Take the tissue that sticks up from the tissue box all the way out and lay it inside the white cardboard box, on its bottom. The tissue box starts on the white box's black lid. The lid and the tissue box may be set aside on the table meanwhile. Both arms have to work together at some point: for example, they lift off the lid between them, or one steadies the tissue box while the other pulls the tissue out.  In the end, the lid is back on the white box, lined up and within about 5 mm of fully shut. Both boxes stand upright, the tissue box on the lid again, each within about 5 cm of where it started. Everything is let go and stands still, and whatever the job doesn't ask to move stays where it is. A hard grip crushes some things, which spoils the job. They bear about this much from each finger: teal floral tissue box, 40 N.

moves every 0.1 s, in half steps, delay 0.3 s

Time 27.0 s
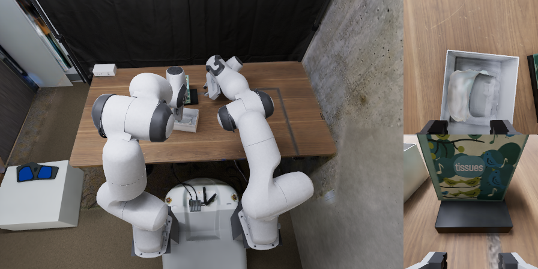C560 R501768486436576494491501600044e541677381 L468744433501600500506500600043e451625339

L454510542501496477500
L458514544501498477500
L459518545501498477500
L465518551501496474500
L465520551501496474500
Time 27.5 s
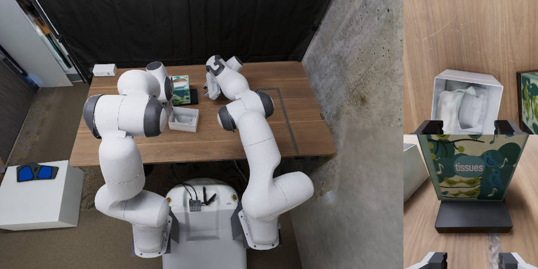C560 R501768486436576494491501600044e541677381 L454744441517599501502499600043e445627343

L465526551499496476500
L469524555501496474500
L471524551502496476500
L471528551502496476500
L476528555501496474500
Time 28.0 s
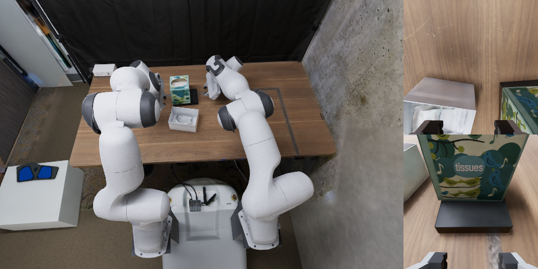C560 R501768486436576494491501600044e541677381 L445748452535594502497499600043e439634352

L476530558499496476500
L476536558501496477500
L482534560502496479500
L489534560503496480500
L492522536502498489500
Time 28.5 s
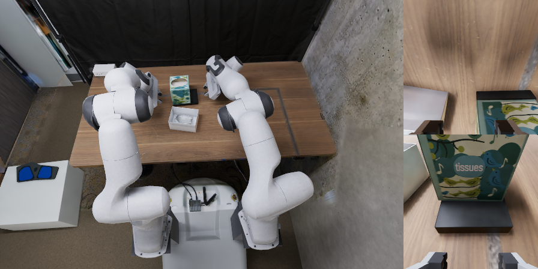C560 R501768486436576494491501600044e541677381 L437756464553585504493500600043e430648364

L499514528501498492500
L506512528501498494500
L505522534501498492500
L500520520
L503508515
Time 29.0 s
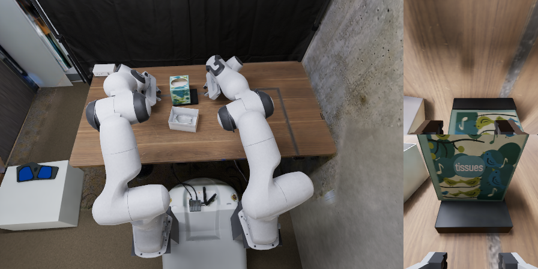C560 R501768486436576494491501600044e541677381 L435762475562578506490500600043e425661370

L509502513
L512510513
L506512508
L503506508
L508502507
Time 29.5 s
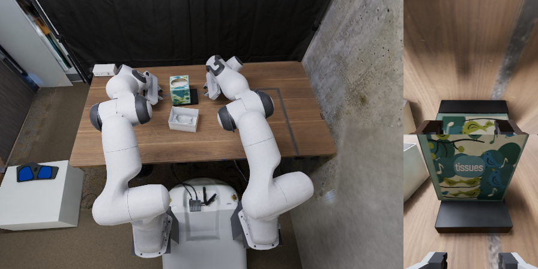C560 R501768486436576494491501600044e541677381 L437766479564577506490500600043e425667373

L513506508
L513508508
L505506506
L498502504
L497500502
